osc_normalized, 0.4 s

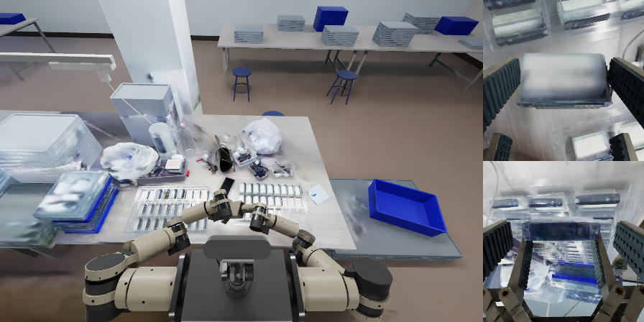R 411 107 139, 25 68 -69, -97 22 -14, 75. L 424 152 128, 21 22 -95, 96 -21 16, 68. Camera -104 0 1184, 65 -1 -76, 0 -100 2

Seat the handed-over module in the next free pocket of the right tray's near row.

[-0.001, 0.001, 0.001, 0.000, 0.000, 0.000, -1.00, -0.001, 0.000, -0.003, 0.000, 0.000, 0.000, -0.50]
